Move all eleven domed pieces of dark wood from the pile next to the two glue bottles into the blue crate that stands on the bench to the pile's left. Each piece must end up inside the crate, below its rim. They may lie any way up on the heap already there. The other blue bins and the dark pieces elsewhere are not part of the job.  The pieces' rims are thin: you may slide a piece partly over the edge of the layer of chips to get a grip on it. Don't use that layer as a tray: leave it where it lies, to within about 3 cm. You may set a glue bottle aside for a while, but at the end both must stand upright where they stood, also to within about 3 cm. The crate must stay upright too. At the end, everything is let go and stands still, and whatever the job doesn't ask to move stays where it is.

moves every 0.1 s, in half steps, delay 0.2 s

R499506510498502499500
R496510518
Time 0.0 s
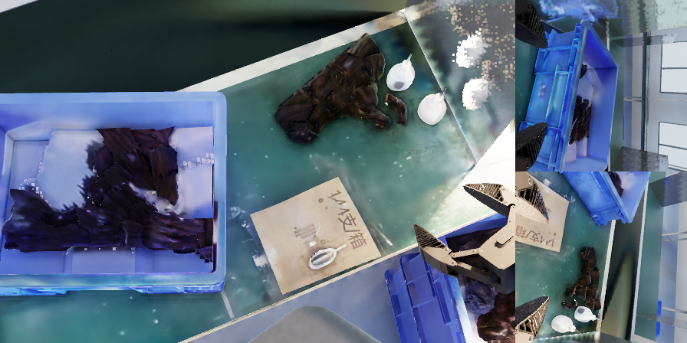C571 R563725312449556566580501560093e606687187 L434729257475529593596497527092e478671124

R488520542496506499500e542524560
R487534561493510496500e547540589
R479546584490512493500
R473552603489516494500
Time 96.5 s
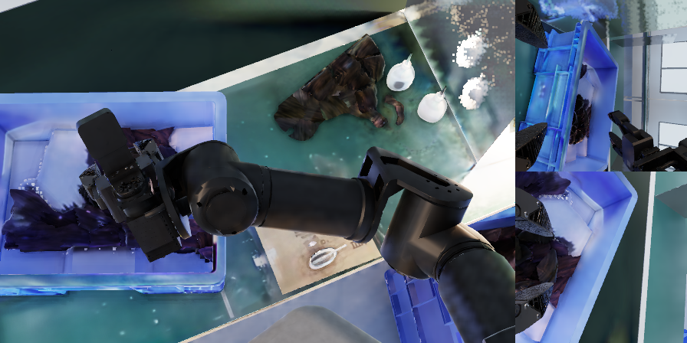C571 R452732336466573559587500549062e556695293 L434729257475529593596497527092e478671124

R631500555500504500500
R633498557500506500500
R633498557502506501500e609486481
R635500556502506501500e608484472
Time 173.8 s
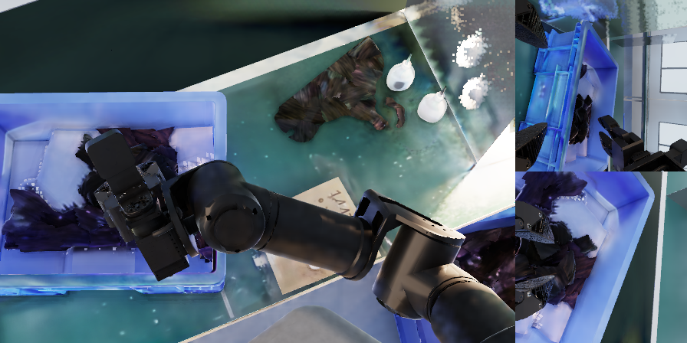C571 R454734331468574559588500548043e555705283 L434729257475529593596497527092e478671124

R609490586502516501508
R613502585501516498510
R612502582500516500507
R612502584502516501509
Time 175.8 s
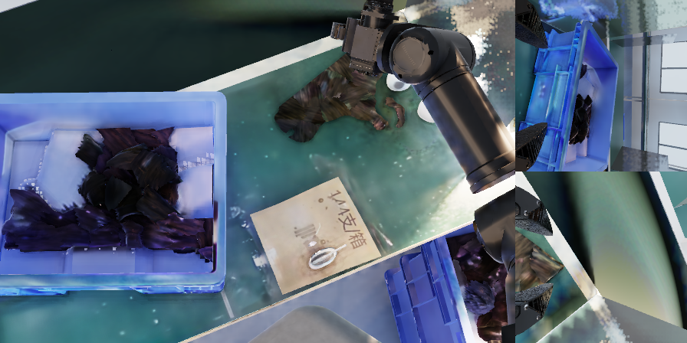C571 R552763405513583555597500478064e580691296 L434729257475529593596497527092e478671124

R502506501
hold
hold
hold
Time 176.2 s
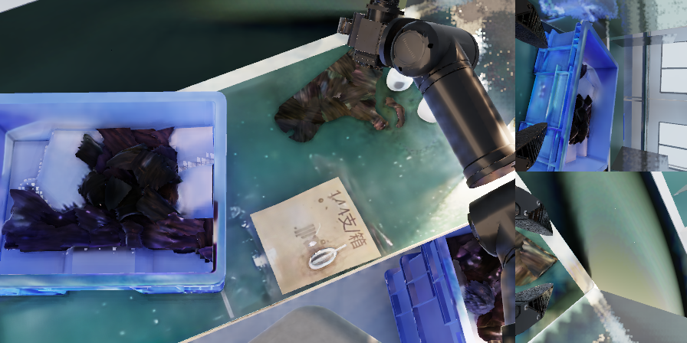C571 R553763406513583555597500476064e578690297 L434729257475529593596497527092e478671124

R499502497
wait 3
R501506503498500499460
R502508507498500499460
R504516520500500500460
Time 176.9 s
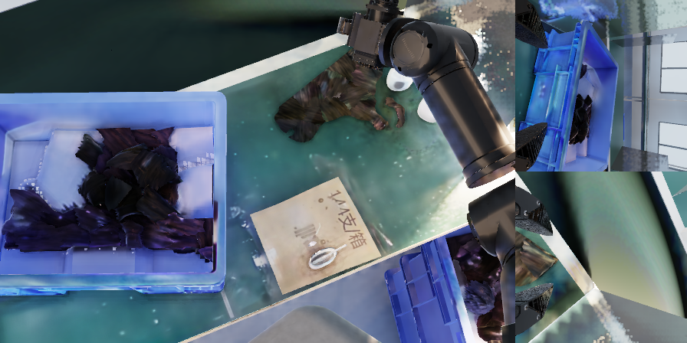C571 R553764406514583554597499476047e577689298 L434729257475529593596497527092e478671124

R505524529500500500473
R508534521500500500484
R505536516500500500492
R506532508
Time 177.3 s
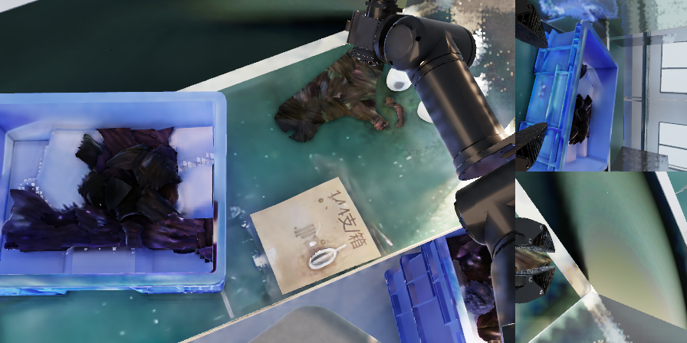C571 R553769411513583555597500477013e572686301 L434729257475529593596497527092e478671124

R501518503
R501506498
R498502493
R495502482
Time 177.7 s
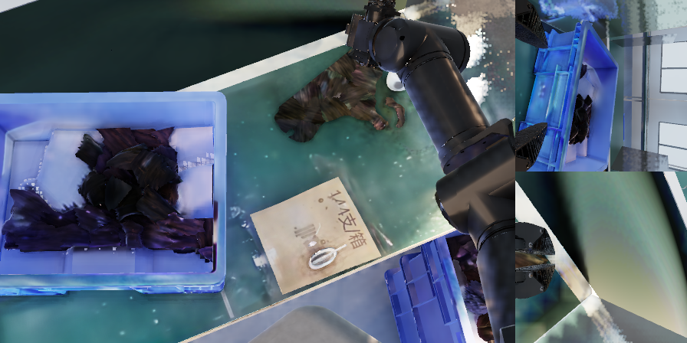C571 R554774411513583554597499477011e569685302 L434729257475529593596497527092e478671124

R494502473
R488504460499502502500
R484506451
R480506443499502502500
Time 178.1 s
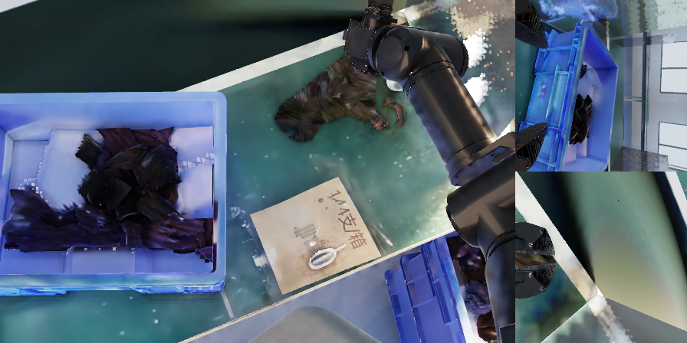C571 R552773407514583554597499476011e573690298 L434729257475529593596497527092e478671124

R480506439500504500500
R479510434
R477508434497502501500
R478508436
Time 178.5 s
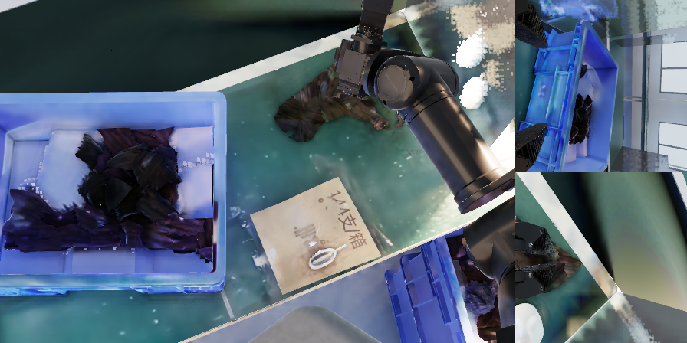C571 R548773396515582555597499474011e579699290 L434729257475529593596497527092e478671124

R478508438497502501500e505538453
R477506442499504502500e500536456
R475504446
R482504457499502502500
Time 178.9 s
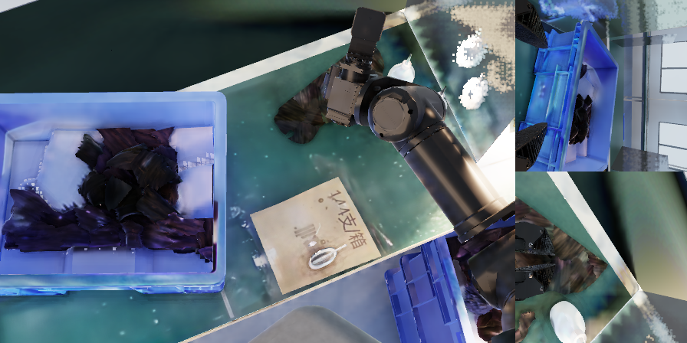C571 R543773383517583554596499471011e582706281 L434729257475529593596497527092e478671124

R486504464
R491502476
R492502485498502499500
R499492497
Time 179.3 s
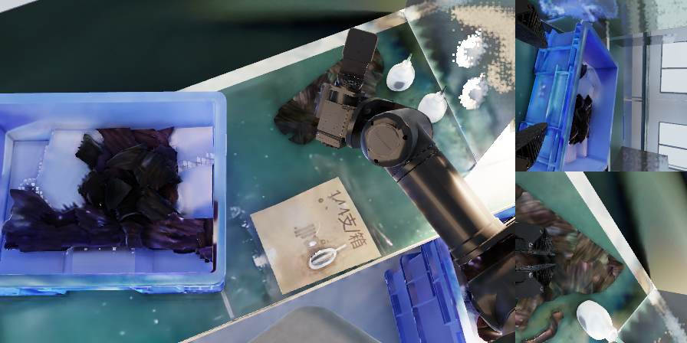C571 R540774377517583553596500471011e582709277 L434729257475529593596497527092e478671124

R501484504
R503472505
R503464505
R499476502499478497540
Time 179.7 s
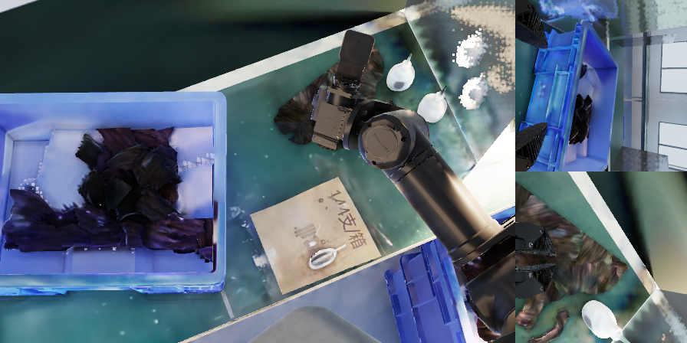C571 R540772376517583553595499470011e583708277 L434729257475529593596497527092e478671124

R496490501497456495540
R501496498495432490540e557462525
R494496494494414487534e562444537
R501492498494412486523
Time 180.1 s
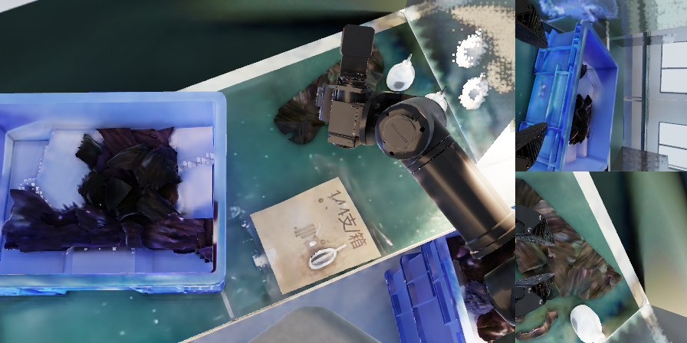C571 R538770375503585553600496502048e590703281 L434729257475529593596497527092e478671124

R501492498493412483513
R496494499494418486505
R503494499497446489500
R501496496497446489500
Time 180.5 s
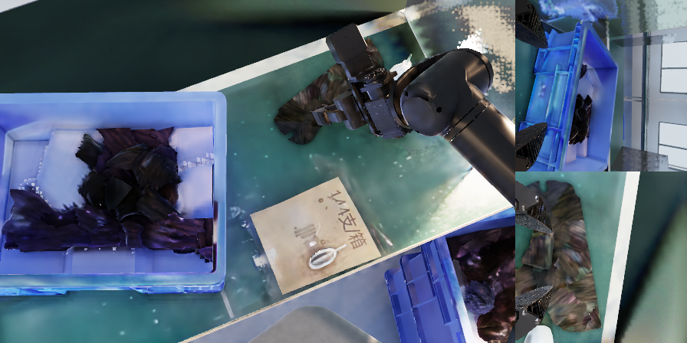C571 R536769373479588542579490561071e599690289 L434729257475529593596497527092e478671124

R496500494496456492500
R503498497495444488500
R497500491494420487500
R504502493493414483500
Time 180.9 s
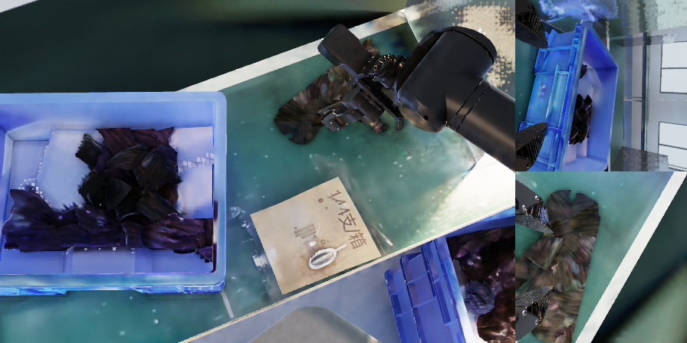C571 R534769372470590530550489586071e601680295 L434729257475529593596497527092e478671124

R509504492493420483500e476482522
R507502498495444488500e477496514
R506502500498468493500
R504500501499486497500
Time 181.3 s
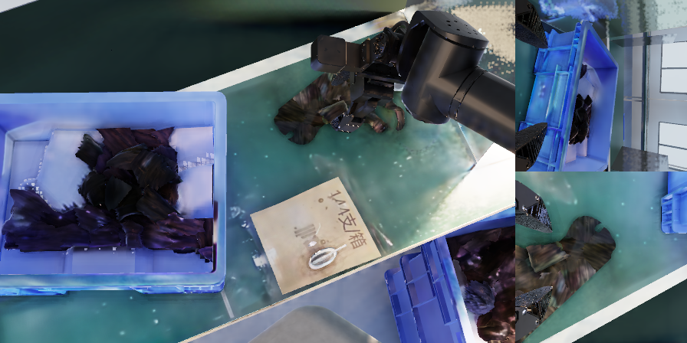C571 R534769370468594507495491599071e599675299 L434729257475529593596497527092e478671124

hold
hold
hold
hold
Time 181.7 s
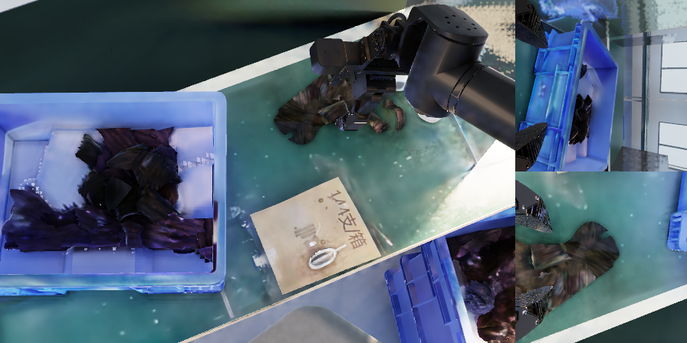C571 R534769370468595505489491599071e597675300 L434729257475529593596497527092e478671124

R504504499502496501485
R507510498502492501485
R514524496503492499488
R516534495503494499495
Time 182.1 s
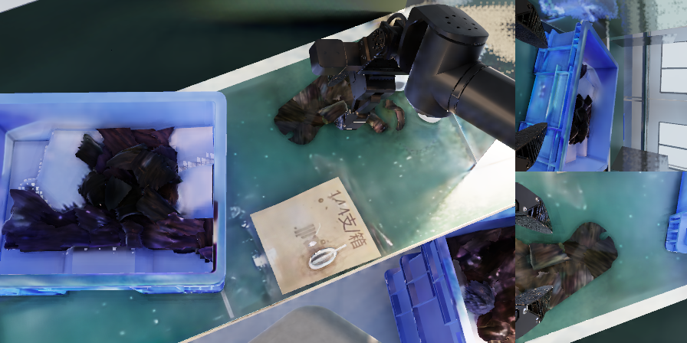C571 R534770370467594505486490598061e597675299 L434729257475529593596497527092e478671124

R510532495
R505524497
R501508496502500501490
R505500491504500501490
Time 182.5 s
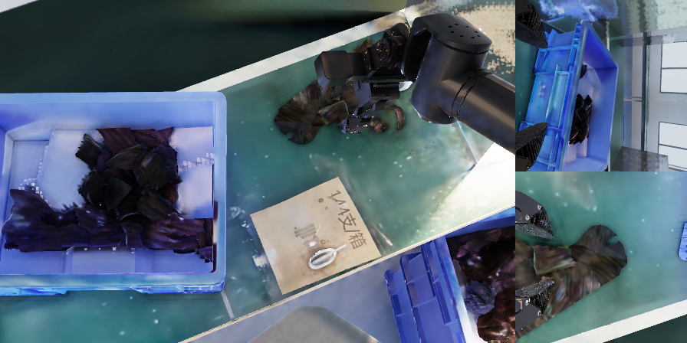C571 R536775369468595505483489598056e598676298 L434729257475529593596497527092e478671124

R506498487504500501483
R504498487506500502488
R500498494504500501476
R499500496500502500481
